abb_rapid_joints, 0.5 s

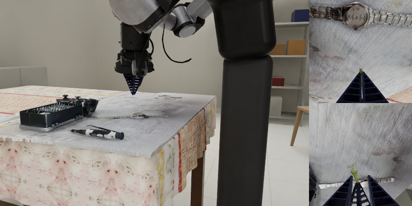R joints -60 -24 52 -93 -63 92 48, 311 25 95, -7 14 -99, -93 -38 1, 27. L joints -34 44 -46 -124 45 84 -102, 295 75 71, 13 -21 -97, 83 55 -1, 4. Camera -90 860 196, 36 -92 -18, -93 -37 0
T_ROB_R: MoveAbsJ [-60.5,-23.9,51.5,-92.9,-62.6,91.5,47.6], vmax, fine, tool0;
T_ROB_R: g_MoveTo 27.0;
T_ROB_L: MoveAbsJ [-34.2,43.8,-45.5,-123.5,45.2,84.3,-101.7], vmax, fine, tool0;
T_ROB_L: g_MoveTo 3.7;

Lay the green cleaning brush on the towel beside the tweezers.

T_ROB_R: MoveAbsJ [-49.5,-35.8,49.9,-111.6,-55.3,93.7,84.6], vmax, fine, tool0;
T_ROB_R: g_MoveTo 27.4;
T_ROB_L: MoveAbsJ [-14.2,49.5,-36.1,-134.3,32.5,87.0,-125.2], vmax, fine, tool0;
T_ROB_L: g_MoveTo 0.0;
